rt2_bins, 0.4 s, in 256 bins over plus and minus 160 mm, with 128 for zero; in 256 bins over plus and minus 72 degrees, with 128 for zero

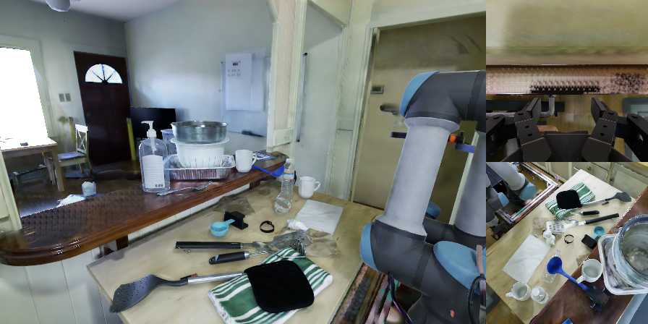R 181 -296 -99, 33 0 -95, 0 -100 0, 62. Camera 93 646 525, 62 -73 -28, -76 -65 2

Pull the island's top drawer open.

0 122 123 164 130 132 129 68
